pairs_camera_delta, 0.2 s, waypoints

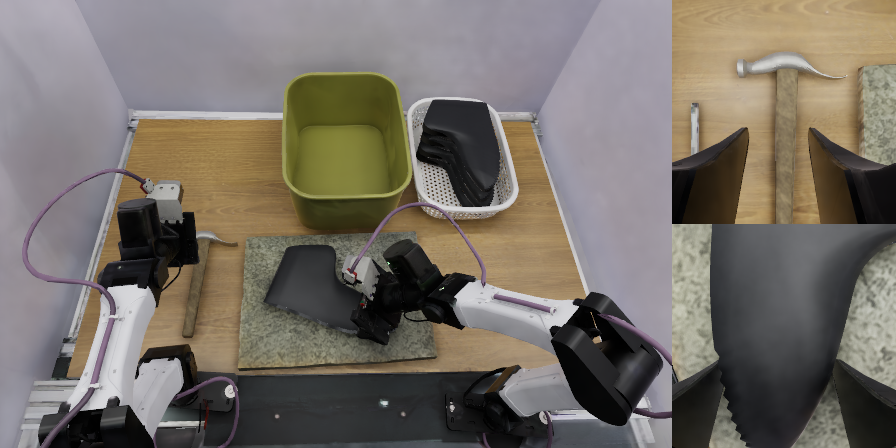R 60 185 939, -70 24 67, 28 -77 57, 85. L -312 40 921, -2 -31 95, 100 -2 2, 47. Camera 940, 2 -52 -85

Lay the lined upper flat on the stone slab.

R: position x=+6 y=-27 z=-47 rotation rx=+0.1 ry=+1.5 rz=+0.0 grip=+2 | L: position x=+0 y=+0 z=+0 rotation rx=+0.0 ry=+0.0 rz=+0.1 grip=+1
